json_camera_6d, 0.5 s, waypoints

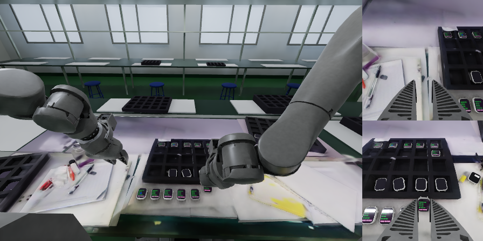R 108 233 568, 0 49 87, 100 1 0, 29. L -243 163 581, 0 56 83, 100 1 -1, 39. Base. Camera 553, 1 -86 -51
{"right": {"position": [0.108, 0.233, 0.568], "rotation": [0.010, -0.873, 0.488, 1.000, 0.010, -0.003], "gripper": 0.029}, "left": {"position": [-0.243, 0.163, 0.581], "rotation": [0.015, -0.825, 0.565, 1.000, 0.012, -0.008], "gripper": 0.039}, "base": [0.000, 0.000, 0.000]}

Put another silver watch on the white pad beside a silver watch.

{"right": {"position": [0.110, 0.262, 0.573], "rotation": [0.004, -0.869, 0.495, 1.000, 0.001, -0.005], "gripper": 0.030}, "left": {"position": [-0.243, 0.163, 0.581], "rotation": [0.014, -0.825, 0.565, 1.000, 0.011, -0.009], "gripper": 0.039}, "base": [0.000, 0.000, 0.000]}
